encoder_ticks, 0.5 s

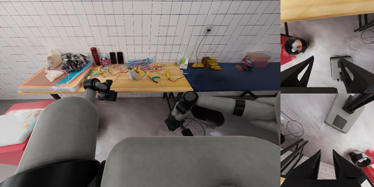R joints -35 56 -63 -117 -73 -61 -57, 307 -142 59, -7 -3 -100, -46 89 0, 34. L joints 0 30 10 -122 51 89 20, 501 281 133, 41 -3 -91, -9 -100 -1, 73. Torso joints 664. Base. Camera 63 60 630, 70 0 -71, 0 -100 -1
1655,2688,1329,718,1223,1351,1405,34,2051,2384,2157,659,2628,3065,2270,73,664,0,0,2048

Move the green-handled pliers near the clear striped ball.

1655,2688,1329,718,1223,1351,1405,35,2051,2384,2157,659,2628,3065,2270,75,664,24,1,2049
